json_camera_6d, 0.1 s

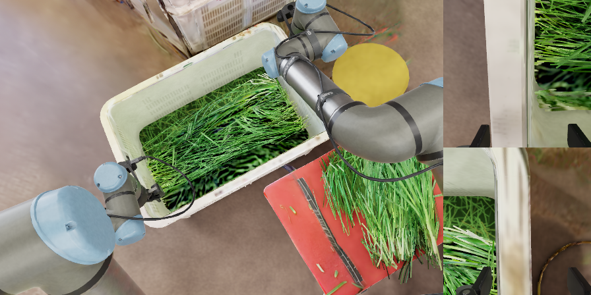R 251 -318 1338, 5 22 98, 89 -46 6, 77. L -233 179 1228, 12 34 93, 89 -46 6, 77. Camera 1496, -13 -32 -94
{"right": {"position": [0.251, -0.318, 1.338], "rotation": [-0.456, -0.864, 0.213, 0.888, -0.455, 0.058], "gripper": 0.077}, "left": {"position": [-0.233, 0.179, 1.228], "rotation": [-0.447, -0.822, 0.353, 0.887, -0.458, 0.056], "gripper": 0.077}}

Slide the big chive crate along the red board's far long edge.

{"right": {"position": [0.256, -0.321, 1.335], "rotation": [-0.467, -0.859, 0.211, 0.883, -0.468, 0.048], "gripper": 0.077}, "left": {"position": [-0.230, 0.177, 1.227], "rotation": [-0.448, -0.825, 0.346, 0.886, -0.460, 0.050], "gripper": 0.077}}
